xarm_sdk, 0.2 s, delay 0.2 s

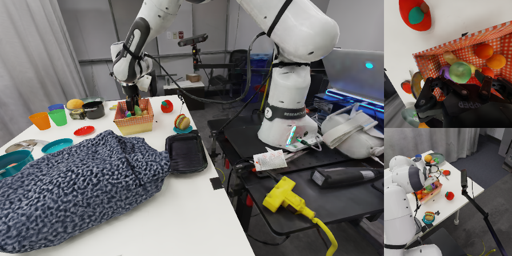R 559 -433 65, 0 -18 -98, 17 97 -18, 89. Camera 412 474 418, -16 -86 -48, -98 20 -3
arm.set_servo_cartesian([559.1, -432.8, 65.5, -169.8, 2.0, 170.2])
arm.set_gripper_position(850)

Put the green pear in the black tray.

arm.set_servo_cartesian([558.9, -433.0, 64.8, -169.8, 2.0, 170.2])
arm.set_gripper_position(338)
